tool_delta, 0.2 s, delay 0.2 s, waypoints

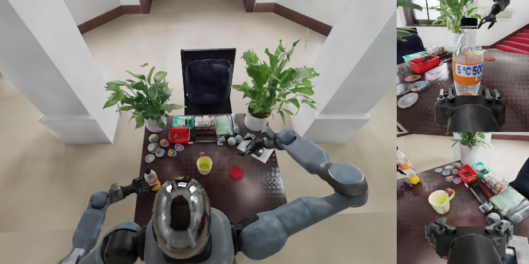R 219 1093 609, -62 74 27, 44 5 90, 102. L -280 1207 454, 80 34 48, 52 0 -86, 57. Camera 1299, -1 84 55, 100 2 0

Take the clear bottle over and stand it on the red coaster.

R532461493500501500501 L501500500501499499478
